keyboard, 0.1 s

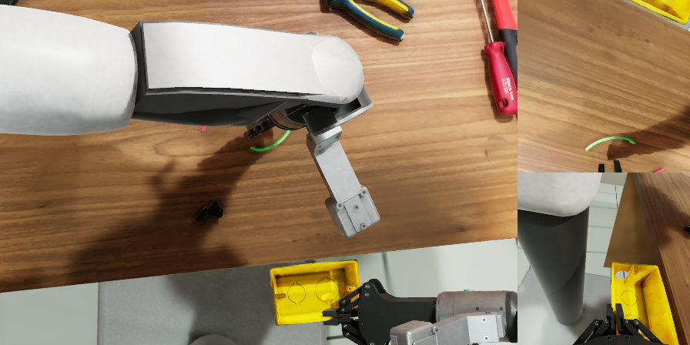R 148 857 -37, -84 54 -2, -10 -13 99, 2. L 68 816 211, -9 98 15, -87 0 -49, 11. Camera 845, 6 98 17, 100 -7 0

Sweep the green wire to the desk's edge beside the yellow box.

R> a1 w3 x2 L> f3 s2 x1
